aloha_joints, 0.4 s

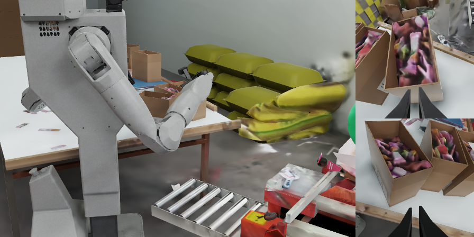R joints -35 -9 53 95 2 -19 72, 416 266 237, -34 79 -51, 84 50 22, 8. L joints -46 -2 66 -136 6 9 80, 168 457 243, 77 -34 -54, -53 -81 -26, 9. Camera 118 -1744 839, 12 93 -34, 99 -13 0
[-0.811, -0.034, 1.156, -2.381, 0.106, 0.153, 1.402, 0.10, -0.611, -0.158, 0.917, 1.662, 0.036, -0.329, 1.253, 0.09]

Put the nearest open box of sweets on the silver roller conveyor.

[-0.813, -0.022, 1.196, -2.354, 0.122, 0.153, 1.462, 0.11, -0.664, -0.102, 0.940, 1.569, 0.015, -0.275, 1.317, 0.09]
